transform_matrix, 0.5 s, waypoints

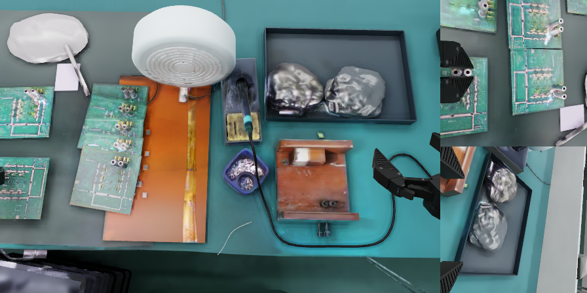R 476 -333 120, 77 23 -60, 28 -96 -1, 108. L 422 450 37, 42 0 -91, 0 -100 0, 11. Camera 273 -3 753, 28 0 -96, 1 -100 1
right matrix: 0.576 0.284 0.767 0.476 0.161 -0.959 0.234 -0.333 0.802 -0.011 -0.598 0.120; gripper: 0.108
left matrix: 0.909 0.001 0.418 0.422 0.003 -1.000 -0.004 0.450 0.418 0.005 -0.909 0.037; gripper: 0.011

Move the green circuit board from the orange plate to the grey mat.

left matrix: 0.909 -0.002 0.417 0.422 0.000 -1.000 -0.005 0.449 0.417 0.005 -0.909 0.028; gripper: 0.000
